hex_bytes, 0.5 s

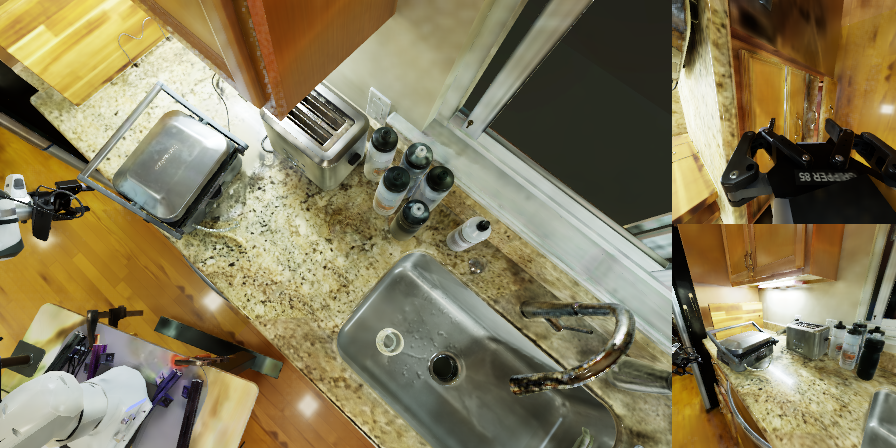R -798 1090 363, 54 76 37, -51 64 -57, 83. Camera 1001, 0 97 25, 100 0 0

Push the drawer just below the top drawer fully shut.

7FA7FE801800800800002
